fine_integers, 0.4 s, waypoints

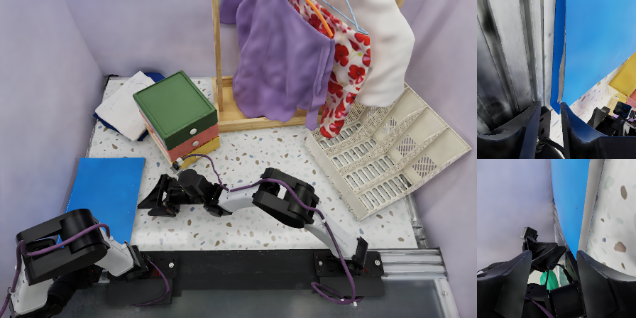R 163 301 77, 9 96 -28, -4 -28 -96, 55. L 22 431 40, 67 3 -74, 74 5 67, 24. Camera -157 31 973, 48 -1 -88, -1 -100 1
16346,30120,7676,-18526,987,-516,5484,2197,43066,4001,17417,18481,7033,2394

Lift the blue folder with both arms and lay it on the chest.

16343,30113,7662,-18530,988,-515,5622,2786,42657,3666,17307,18219,7185,2394
